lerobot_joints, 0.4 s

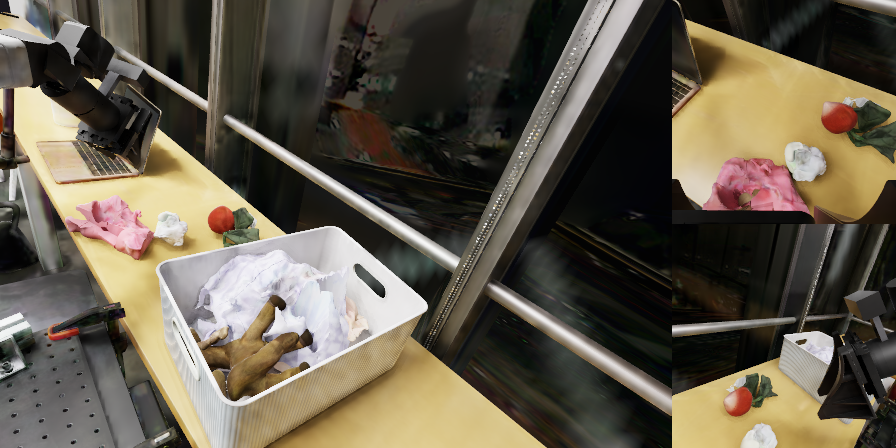R joints 42 121 122 -43 4 6, 413 366 228, 59 45 -67, 58 -82 -4, 55. Camera 281 -387 560, 62 62 -49, 77 -60 22
{"j1.pos": 42.2, "j2.pos": 121.0, "j3.pos": 121.5, "j4.pos": -42.7, "j5.pos": 3.7, "j6.pos": 6.3, "grip.pos": 74}

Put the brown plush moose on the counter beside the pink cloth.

{"j1.pos": 36.0, "j2.pos": 115.4, "j3.pos": 120.7, "j4.pos": -50.3, "j5.pos": 2.1, "j6.pos": 5.3, "grip.pos": 73}
